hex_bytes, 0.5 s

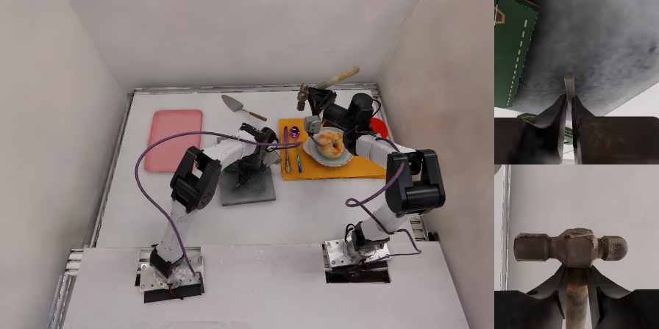R 196 678 648, -80 6 60, -1 -100 8, 20. L -29 913 440, -3 100 -2, 55 0 -84, 8. Camera 954, -2 87 49, 100 2 0

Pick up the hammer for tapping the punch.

8008008007F98007F8FFF8067FB8017FD7F1804FFF
